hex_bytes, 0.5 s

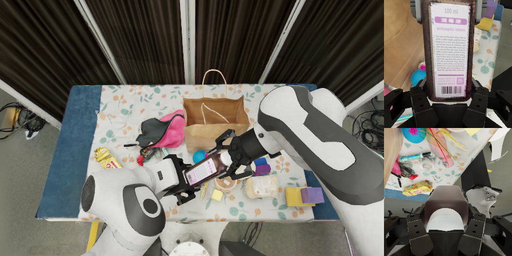R 53 616 143, -72 64 -26, 34 0 -94, 57. L -18 680 115, 60 77 22, 34 0 -94, 57. Camera 874, -3 92 38, 100 3 0

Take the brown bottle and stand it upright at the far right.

7F980F802800800800CA97FD7FF7F88048037ED083
